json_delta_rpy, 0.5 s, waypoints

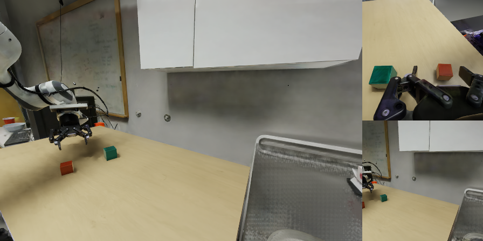R 451 90 96, -28 -73 -62, -94 35 1, 88. Camera 197 -596 365, 84 48 -24, 50 -87 2

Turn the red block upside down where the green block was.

{"arm": {"position": {"x": -27.5, "y": 7.7, "z": -11.4}, "rotation": {"roll": 1.5, "pitch": -0.7, "yaw": -1.1}}}
